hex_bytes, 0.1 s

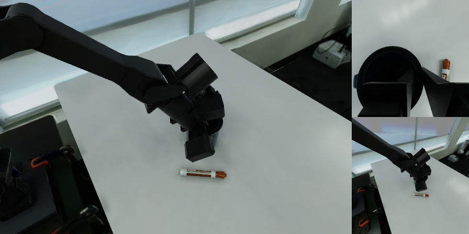R 71 430 326, 54 83 11, 7 8 -99, 11. Camera 512, -2 74 67, 100 3 0

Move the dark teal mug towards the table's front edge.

8008008007FD7F78019B2
